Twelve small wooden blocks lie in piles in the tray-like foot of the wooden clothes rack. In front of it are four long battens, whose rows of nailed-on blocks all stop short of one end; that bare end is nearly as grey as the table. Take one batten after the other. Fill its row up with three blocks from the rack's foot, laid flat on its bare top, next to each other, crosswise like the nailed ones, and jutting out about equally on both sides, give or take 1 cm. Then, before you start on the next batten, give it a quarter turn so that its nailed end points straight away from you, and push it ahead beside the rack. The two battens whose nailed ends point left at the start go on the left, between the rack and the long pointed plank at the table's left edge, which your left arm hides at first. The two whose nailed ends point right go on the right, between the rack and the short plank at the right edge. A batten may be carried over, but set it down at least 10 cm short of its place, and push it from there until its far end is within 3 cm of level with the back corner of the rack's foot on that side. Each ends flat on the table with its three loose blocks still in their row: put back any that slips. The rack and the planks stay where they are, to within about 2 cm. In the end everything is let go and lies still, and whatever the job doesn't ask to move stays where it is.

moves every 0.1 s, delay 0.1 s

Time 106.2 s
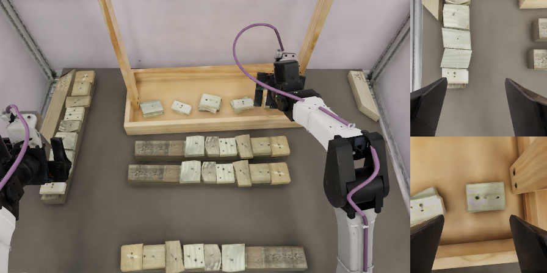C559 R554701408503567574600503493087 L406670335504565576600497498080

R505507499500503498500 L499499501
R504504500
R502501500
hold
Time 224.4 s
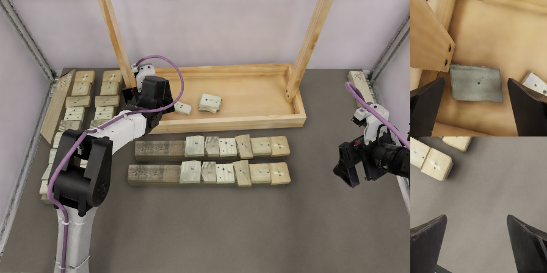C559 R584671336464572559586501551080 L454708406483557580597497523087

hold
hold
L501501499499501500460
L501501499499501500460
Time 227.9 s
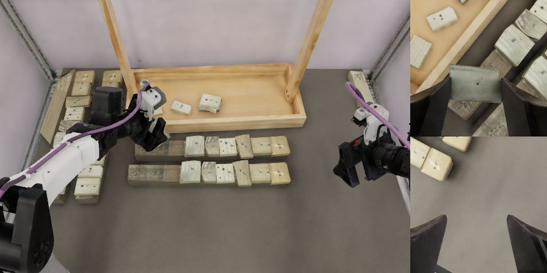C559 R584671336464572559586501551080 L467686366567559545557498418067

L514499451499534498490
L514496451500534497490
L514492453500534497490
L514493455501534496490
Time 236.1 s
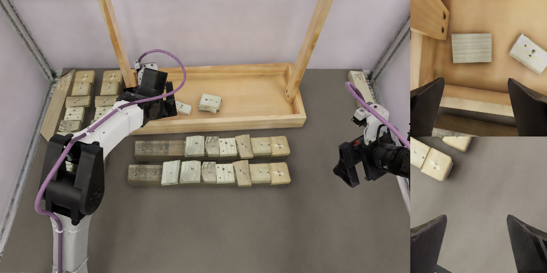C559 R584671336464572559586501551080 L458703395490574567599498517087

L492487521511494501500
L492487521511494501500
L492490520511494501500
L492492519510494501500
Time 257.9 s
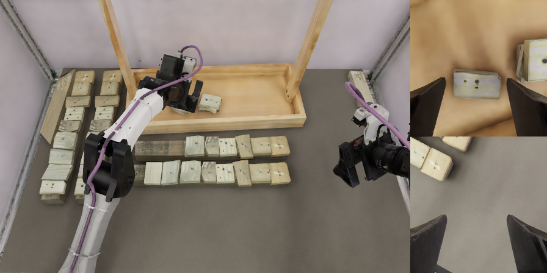C559 R584671336464572559586501551080 L480711410525578557593497464084

L499505495498502500500
L499505495498502500500
L499504495498502500500
L499501496
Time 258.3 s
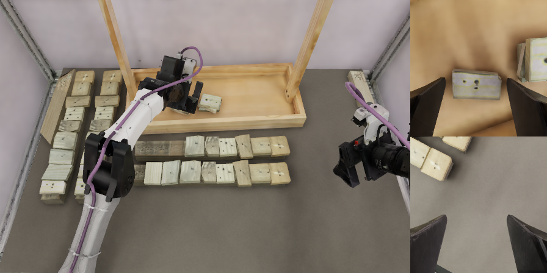C559 R584671336464572559586501551080 L480713410525579556593497463084

L499497499
L499496498
L498496498
L497496498
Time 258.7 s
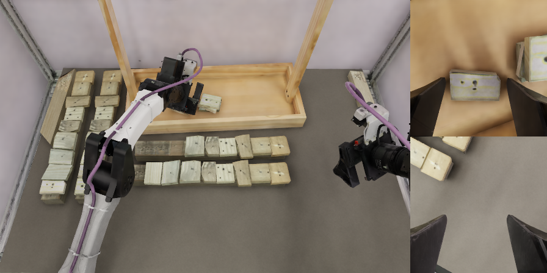C559 R584671336464572559586501551080 L480713410526578556592496462084

L497497498499500501460
L498497498499500501460
L498497498499500501460
L497496498499500501460
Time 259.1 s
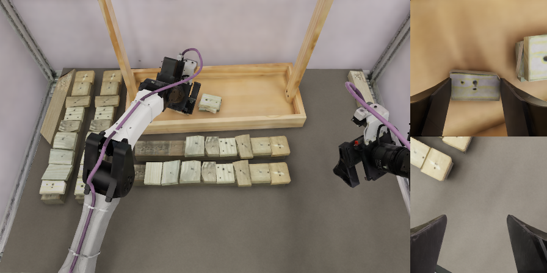C559 R584671336464572559586501551080 L480713410527578556592496461064

L497497498499500501460
L497497498499500501460
L499479501502500499490
L501462505506499498490
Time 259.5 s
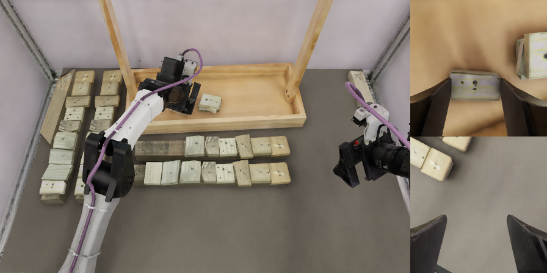C559 R584671336464572559586501551080 L480713409526580555592497461064

L502454505507499498490
L503448506508499497490
L502437504508499497490
L502430501507499497490
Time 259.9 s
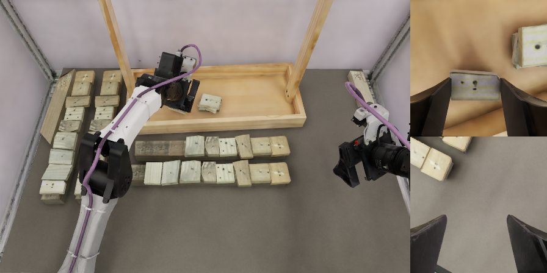C559 R584671336464572559586501551080 L479705407526580555592497461064

L500427494506502497490
L498428486506506498490
L494443478504510499490
L493457476504513499490
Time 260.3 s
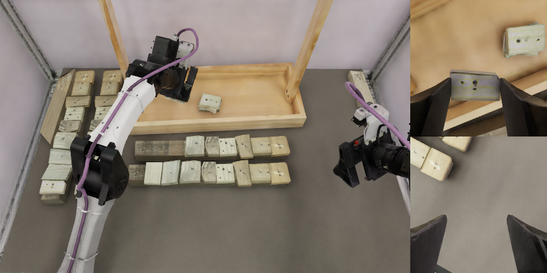C559 R584671336464572559586501551080 L478686403528578556591498458064

L492477474503516499490
L491491475502518499490
L487497476504521499490
L486495477506524498490
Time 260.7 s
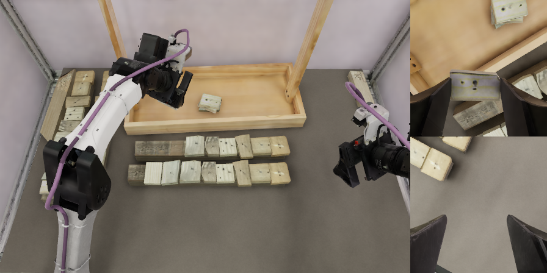C559 R584671336464572559586501551080 L474682390535581547583497444064

L487492474508526497490
L489488474510528496490
L495488485510522496490
L495491484509523496490
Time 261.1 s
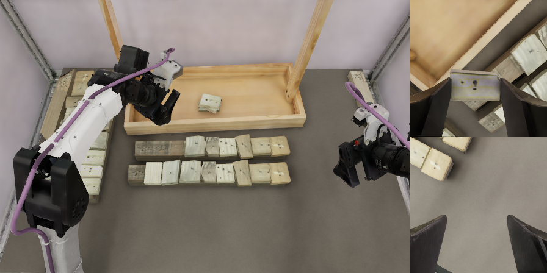C559 R584671336464572559586501551080 L467681378544581538569496427064

L494496481508524497490
L495501483505521497490
L492500478505522498490
L491498474505524497490
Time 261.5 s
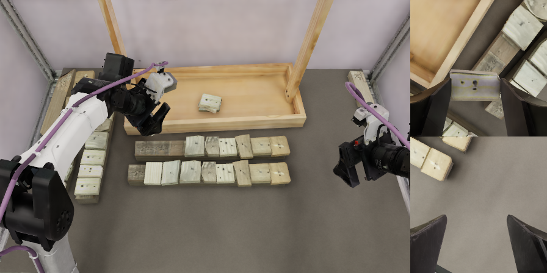C559 R584671336464572559586501551080 L463680372551580532554499416064

L493502474503520498490
L490502469501522498490
L490502468502524498490
L493505471500520498490
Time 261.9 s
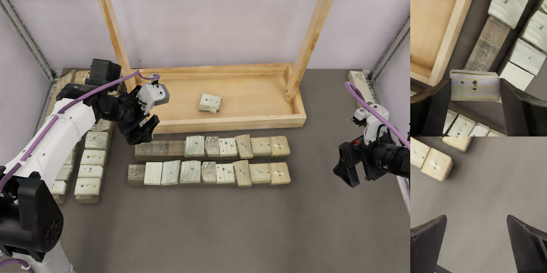C559 R584671336464572559586501551080 L460679364555580525539502408064

L491512467498521498490
L491517466497522498490
L493519469496520498490
L491524468495520497490
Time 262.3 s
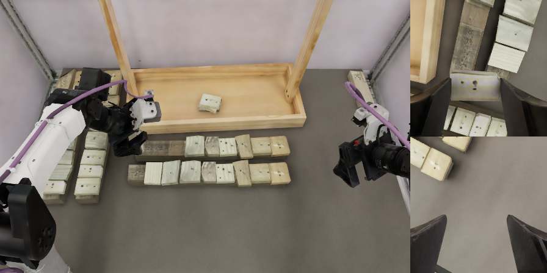C559 R584671336464572559586501551080 L455681355557581513521501402064

L493524470496519497490
L494524472496517496490
L497525479496513496490
L501522487498508495490
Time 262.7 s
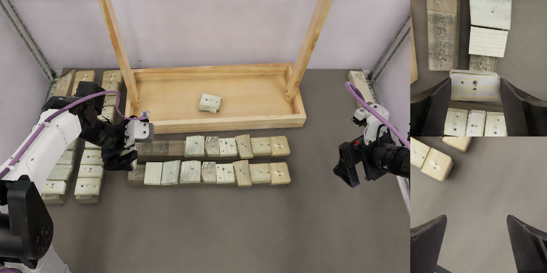C559 R584671336464572559586501551080 L451688347557582500505497400064

L504522493498505495490
L504522495498503495490
L504517501500502496490
L504517503500501495490
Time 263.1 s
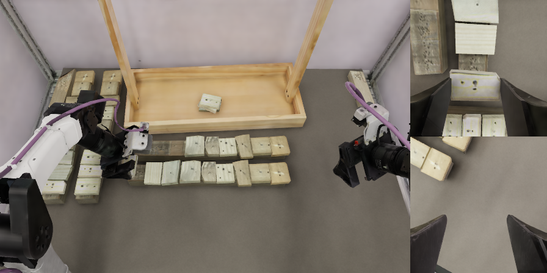C559 R584671336464572559586501551080 L450693343557582496498496400064

L504517503499500496490
L504518502499500496490
L504520502498499496490
L504520501498499496490
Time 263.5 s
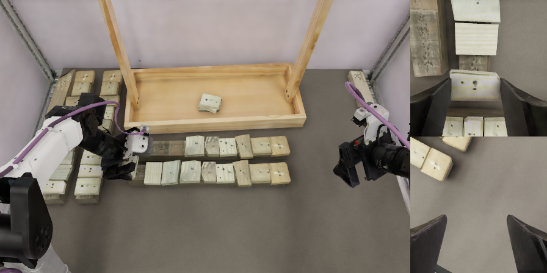C559 R584671336464572559586501551080 L450694343557582497497498400064

L504517502498499496490
L504514502497499496490
L504512502497499496490
L504512501497499496490
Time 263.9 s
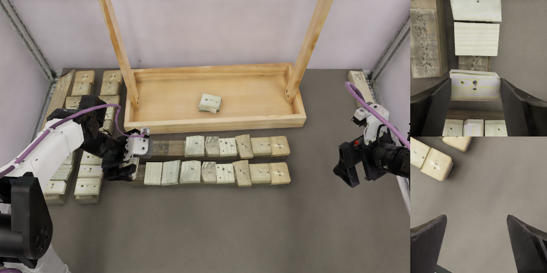C559 R584671336464572559586501551080 L450696344558582497497498400064

L504512501497499496490
L504512500497499496490
L503510499497499497490
L502505499498499498490
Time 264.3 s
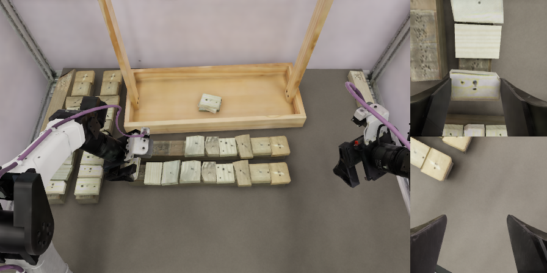C559 R584671336464572559586501551080 L451699344560580496498496400064

hold
hold
hold
hold
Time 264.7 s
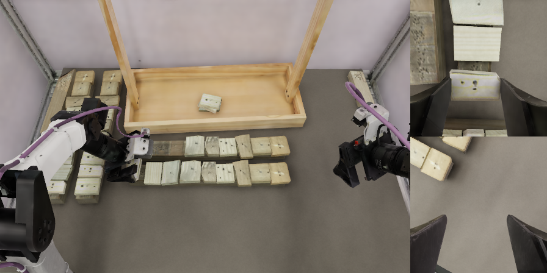C559 R584671336464572559586501551080 L452699344561579496498496400064

hold
L499504500
L499508501
L500508500
L501510500
L502511500
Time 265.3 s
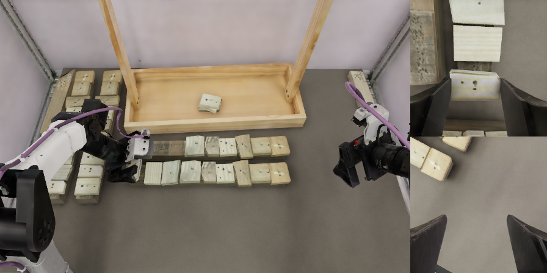C559 R584671336464572559586501551080 L452700344561579496498496400064

L504512501
L505512500
L506510501
L506509500
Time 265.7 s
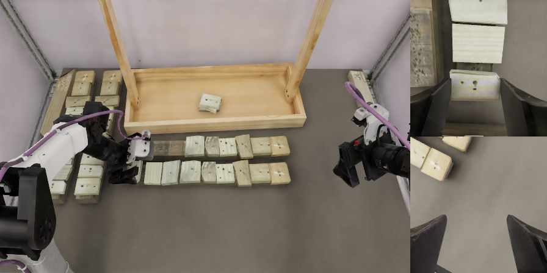C559 R584671336464572559586501551080 L452703344561579496499496400064

L506506500
L505505499
L505504499
L505503499
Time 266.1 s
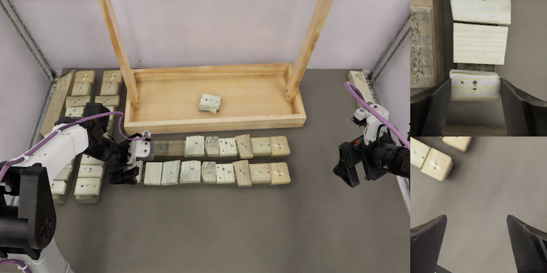C559 R584671336464572559586501551080 L452704345561579497500497400064

L505503498
L505503498
L505503498
L503502499
hold
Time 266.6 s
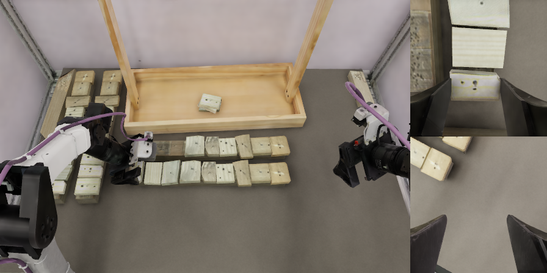C559 R584671336464572559586501551080 L453704344561579496499496400064

hold
hold
hold
L499501500500500501522
L499501500500500501521
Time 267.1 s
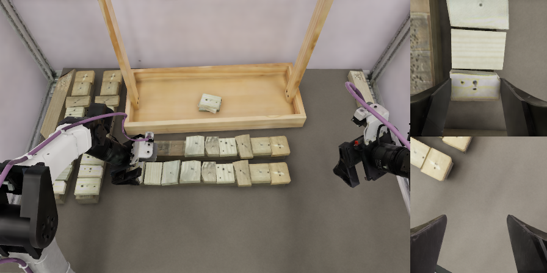C559 R584671336464572559586501551080 L453704344561579496499496400064

L499501500500500501520
hold
hold
hold
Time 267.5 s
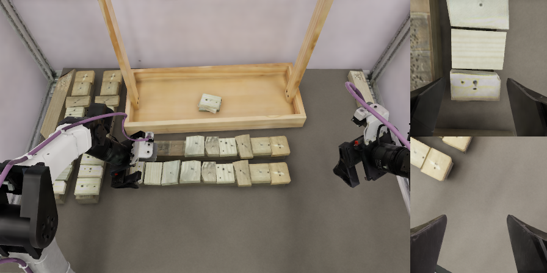C559 R584671336464572559586501551080 L453704344561579496499496400084

hold
L500493501503500500500
L500485503505500499500
L500481502504500499500
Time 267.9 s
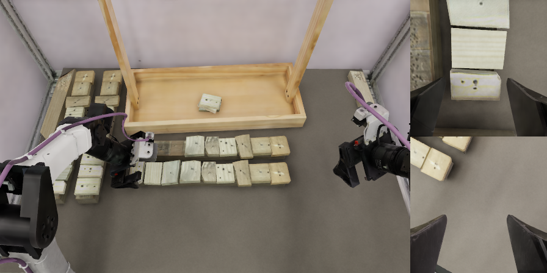C559 R584671336464572559586501551080 L453705344560580496499496400084

L500476502503500499500
L492468502501499502500
L484460502500498504500
L470467505501497507500
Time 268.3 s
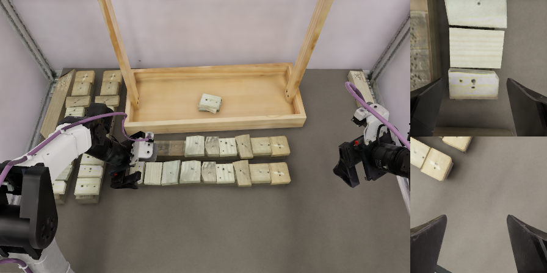C559 R584671336464572559586501551080 L453703344560580495499494400084

L458479503502496509500
L456490500501496510500
L465502500502497508460
L478509501503500506460
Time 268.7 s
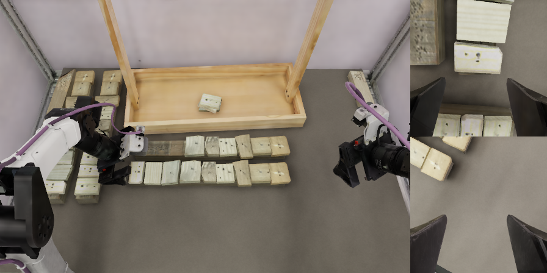C559 R584671336464572559586501551080 L444700345554584497504493400079

L487509501503501503460
L491513501503501502469
L492513504504501501474
L493515504503501501487
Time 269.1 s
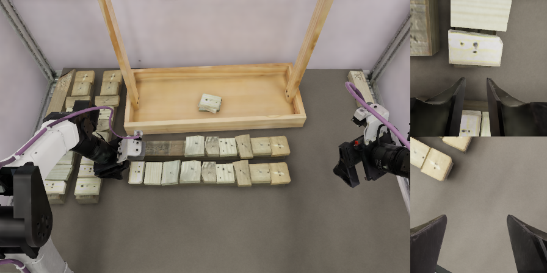C559 R584671336464572559586501551080 L441704344551586496505493400016

L493514504
L493511505
L493509504
L493509504
